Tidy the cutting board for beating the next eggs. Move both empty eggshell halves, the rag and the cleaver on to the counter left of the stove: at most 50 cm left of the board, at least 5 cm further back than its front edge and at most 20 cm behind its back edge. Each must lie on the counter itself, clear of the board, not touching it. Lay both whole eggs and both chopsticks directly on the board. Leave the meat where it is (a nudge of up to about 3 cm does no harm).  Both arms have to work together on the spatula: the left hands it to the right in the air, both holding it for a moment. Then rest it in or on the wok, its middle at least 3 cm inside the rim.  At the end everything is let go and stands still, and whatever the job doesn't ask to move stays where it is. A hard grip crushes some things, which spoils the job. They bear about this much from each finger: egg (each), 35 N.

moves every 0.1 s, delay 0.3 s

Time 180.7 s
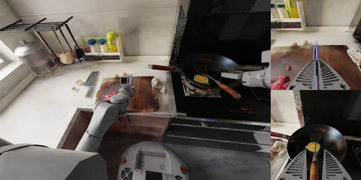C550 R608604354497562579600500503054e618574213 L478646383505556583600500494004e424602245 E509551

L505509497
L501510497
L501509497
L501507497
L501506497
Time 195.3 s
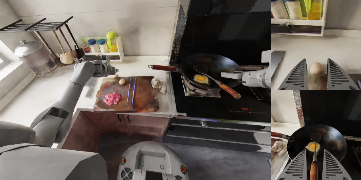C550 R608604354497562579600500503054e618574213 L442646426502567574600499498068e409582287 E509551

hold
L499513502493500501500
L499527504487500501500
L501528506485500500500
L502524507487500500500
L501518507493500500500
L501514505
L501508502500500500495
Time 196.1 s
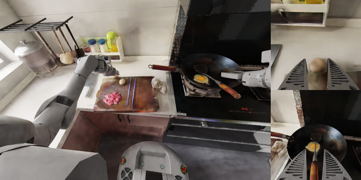C550 R608604354497562579600500503054e618574213 L441657427500578562600501498068e413576297 E509551

L502503500500500500495
L502500501500500499494
L502500500500500499494
L501500500500500500494
L501500500500500500494
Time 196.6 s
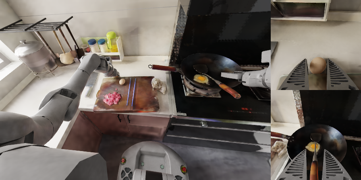C550 R608604354497562579600500503054e618574213 L441662429500581559600501498062e416573302 E509551

L501500500500500500494
L501500500500500500494
L501500500500500500494
L500500500500500500495
L500500500500500500495
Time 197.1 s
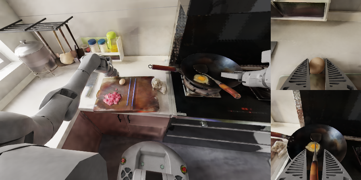C550 R608604354497562579600500503054e618574213 L441662429501581559600501498051e416573303 E509551

L500488499500500500507
L500477499
L502474498506500500500
L500476498511500500500
L501481495513501499500
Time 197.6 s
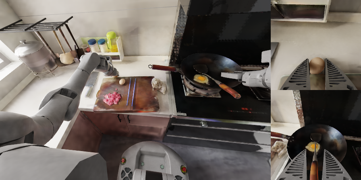C550 R608604354497562579600500503054e618574213 L441659429500581559600501498051e415574301 E509551

L500481495514501499500
L499490495509500500500
L498500495
L498501498
L498499500
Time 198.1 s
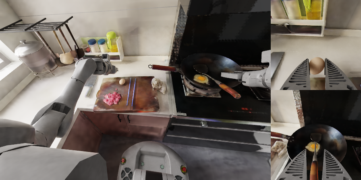C550 R608604354497562579600500503054e618574213 L442647429501568573600500498051e410580291 E509551

L498499501
hold
hold
hold
L498499487
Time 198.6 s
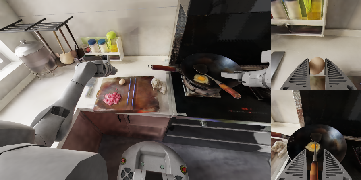C550 R608604354497562579600500503054e618574213 L441647428501567575600501498051e409581288 E509551

L496499473
L498505462
L499508460
L501508474
L501509477
L500506477
L500507476
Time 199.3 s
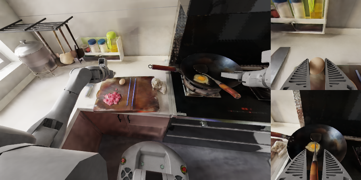C550 R608604354497562579600500503054e618574213 L439646417500566575600501499051e405584277 E509551

L501507483
L501508487495501499500
L501507490493501499500
L500506492493500500500
L501505493494500500500
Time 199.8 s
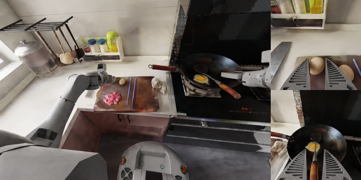C550 R608604354497562579600500503054e618574213 L438648408501567574600501498051e403586270 E509551

L503503496497501499500
L502504498496500499500
L501507497494500500500
L503506498493500500500e498489518
L504505498493501499500e495486519
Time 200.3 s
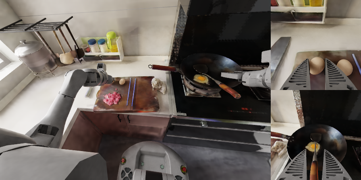C550 R608604354497562579600500503054e618574213 L437650405501573568600501498051e403585273 E509551

L497501501495500500500
L498501501498500500515
L503502499499501500515
L504502498499501500510
L502501498
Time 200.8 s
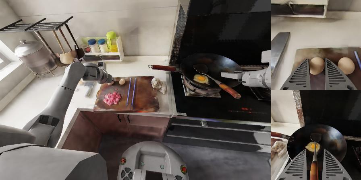C550 R608604354497562579600500503054e618574213 L437653404501579561600501498051e403582279 E509551

L501502498
L502502498
L502502499
L502501499
hold
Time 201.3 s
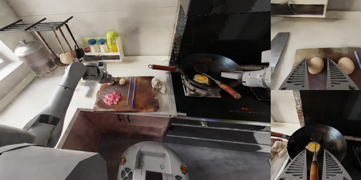C550 R608604354497562579600500503054e618574213 L437653404501580561600501498064e403582279 E509551

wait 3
L502483495508500500500
L503466489516500499500
L510470484516501500500
L520482482512502500500
L528489487509503499506
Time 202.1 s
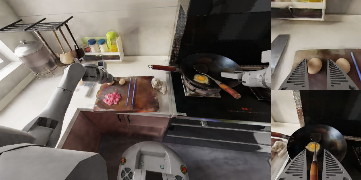C550 R608604354497562579600500503054e618574213 L439647403502575566600500497064e402583276 E509551

L532495490506503499506
L534499492505503499507
L533498494505503499505
L534499494505503499506
L534499495505503499500
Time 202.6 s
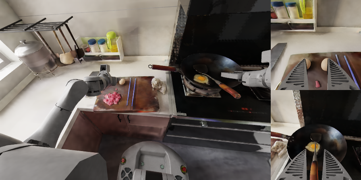C550 R608604354497562579600500503054e618574213 L451640397506562578600500493069e400586261 E509551

L534498495505503499506
L534498496505503499500
L534498496505503499506
L533497496506504498500
L533497496506504498505
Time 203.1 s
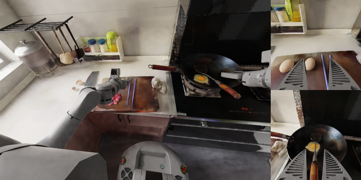C550 R608604354497562579600500503054e618574213 L468641394511556582599500487077e404590260 E509551

L533499495505503499500e514510497
L533500495505503499506e516511498
L534499496505503498505
L533499496505503499506
L533498496505503499500
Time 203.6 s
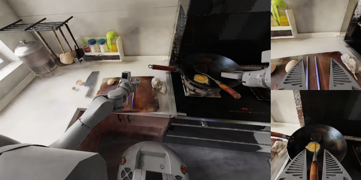C550 R608604354497562579600500503054e618574213 L486641391518549586598499480084e409593260 E509551

L533497497505503499506
L533498497505503499500
L519497500504501499500
L516497500503501499500
L520497499503502499500
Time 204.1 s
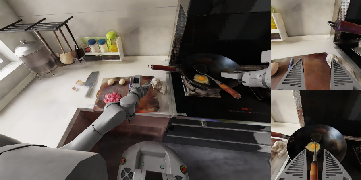C550 R608604354497562579600500503054e618574213 L503642388524542588596500474093e415597260 E509551

L521498499504502499500
L511497501e509504498
L509497500502500500507e508504497
L510498499501500500507
L510500498501501500500
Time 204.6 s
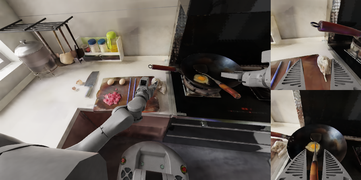C550 R608604354497562579600500503054e618574213 L512642386527538589596500471094e419599261 E509551

L507499500
L506498500502501500500
L506497501
L506498501
L506497501502500499500
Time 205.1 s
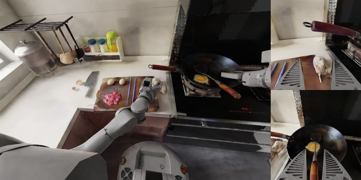C550 R608604354497562579600500503054e618574213 L517642386528536589595500469099e423600261 E509551

L505497501
L503498500
L501498500
L500497501
L500498501
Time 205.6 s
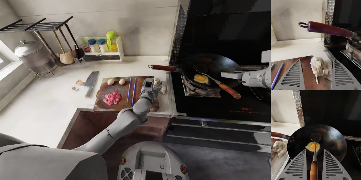C550 R608604354497562579600500503054e618574213 L520642385529534589595500469099e424601262 E509551

L500498501
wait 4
L502507508
L504515517
L506517521501501501500
L507516522
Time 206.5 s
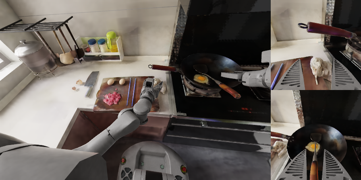C550 R608604354497562579600500503054e618574213 L520641386529534589595500469100e424601262 E509551

L507515522
L507513521
L506510517
L505508514
L503504508500500500495
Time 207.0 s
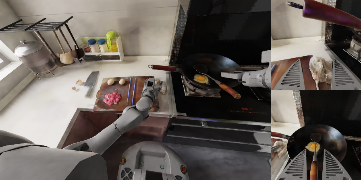C550 R608604354497562579600500503054e618574213 L523650395529534589595501468100e430601268 E509551

L502500503500500500495
L501499500500500500490
L500500500500500500490
L500500500500500500490
L500500500500500500490
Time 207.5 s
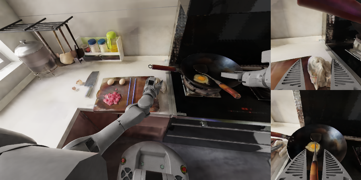C550 R608604354497562579600500503054e618574213 L525653400529533590595501468093e434601273 E509551

L500500500500500500490
L500500500500500500490
L500500500500500500490
L500500500500500500490
L499500500500500500490
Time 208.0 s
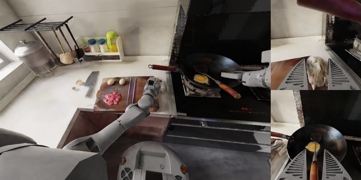C550 R608604354497562579600500503054e618574213 L525653400529533590595501468071e434601273 E509551

L499501500500500500490
L499501500500500500490
L499502499499500500490
L498504499499499501490
L497505499499499501490
